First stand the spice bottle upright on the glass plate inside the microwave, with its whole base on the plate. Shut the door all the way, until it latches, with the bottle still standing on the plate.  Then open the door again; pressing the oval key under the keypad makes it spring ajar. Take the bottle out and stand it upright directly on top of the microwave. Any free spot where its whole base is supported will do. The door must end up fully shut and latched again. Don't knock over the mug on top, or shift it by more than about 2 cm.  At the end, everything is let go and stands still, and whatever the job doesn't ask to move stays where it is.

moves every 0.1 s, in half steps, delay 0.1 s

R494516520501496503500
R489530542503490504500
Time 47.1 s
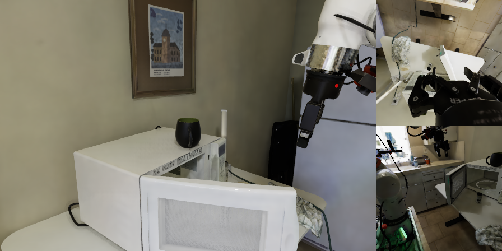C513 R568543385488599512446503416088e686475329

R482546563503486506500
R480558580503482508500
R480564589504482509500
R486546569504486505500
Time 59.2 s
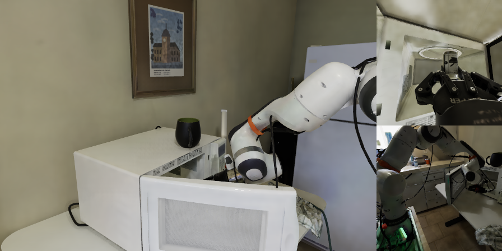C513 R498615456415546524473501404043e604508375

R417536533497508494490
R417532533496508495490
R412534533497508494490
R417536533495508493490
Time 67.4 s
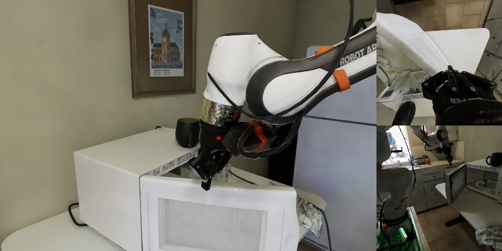C513 R510570380487598517425501434000e632479340

R485562510496518503500
R480568521494518503500
R478548520494514506500
R480528534494512508500
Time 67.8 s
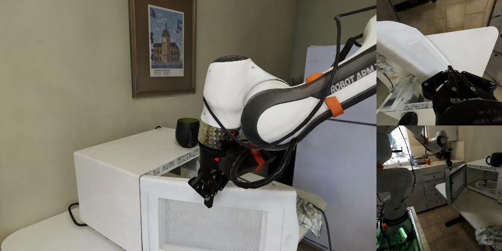C513 R512582381492598518420505440000e627482338

R478510545494508511500
R482494556493506510500
R484484564493502510500
R492480571494494511500
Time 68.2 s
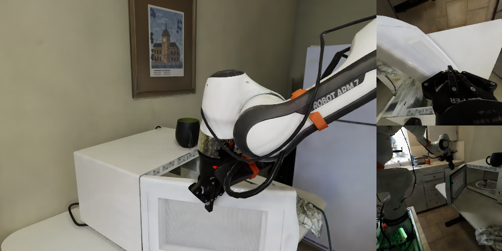C513 R513587388494598519418505444000e624484338

R498478576496488512500
R508480583498482512500
R518480586499480515500e532478546
R515476562499484515500e533478540
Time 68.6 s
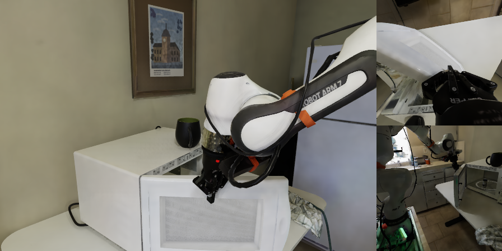C513 R515588399492598520421506439000e624483341

R518472564501484516500
R520470565502484517500
R515470553501486514500
R518470564505486516500
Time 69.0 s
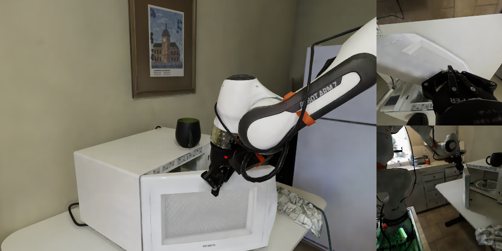C513 R520589410487597521425504434000e626482345

R520470574506484519500
R517470570507486517500
R521470581509486518500
R521468588510486519500
